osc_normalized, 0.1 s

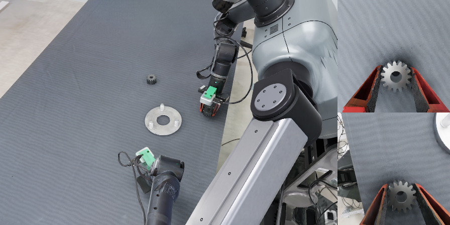R 154 -93 21, 12 42 -90, 96 -26 0, 42. L 279 234 13, 33 -28 -90, -66 -76 0, 42. Camera 122 614 829, 17 -62 -77, -97 -26 0

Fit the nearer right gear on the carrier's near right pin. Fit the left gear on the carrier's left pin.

[0.004, 0.004, 0.030, 0.000, -0.005, 0.004, 0.58, 0.007, 0.002, 0.035, 0.001, -0.007, 0.000, 0.57]
